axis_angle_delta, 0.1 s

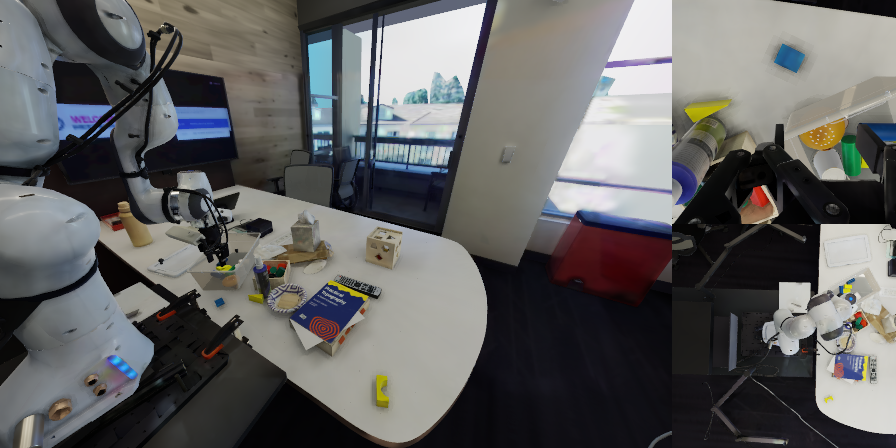R 359 197 168, 0 2 -100, -11 99 2, 62. Camera -6 -540 655, 78 45 -44, 49 -87 -1

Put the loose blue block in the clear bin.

position: -3.9 -1.9 -6.2; rotation: -0.02 0.03 -1.00 12.5; gripper: 6.1
